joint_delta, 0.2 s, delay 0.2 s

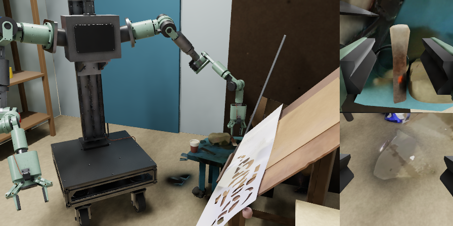R joints 109 -88 -69 -81 14 53 -8, 732 -400 267, 74 5 -67, 3 -100 -3, 75. L joints 105 56 -96 -64 -54 60 42, 289 841 120, 1 0 -100, -45 -89 0, 44. Torso joints 456. Base. Camera 1708 -366 920, -84 42 -34, 45 89 0

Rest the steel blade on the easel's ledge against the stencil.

L500500500501500500500502 T496 B500500500
